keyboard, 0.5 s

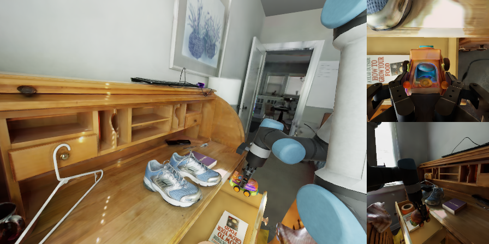R 320 400 586, -14 98 10, 59 0 81, 69. Camera 571, 2 24 97, 100 -10 0

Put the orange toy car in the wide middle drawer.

> f25 x40
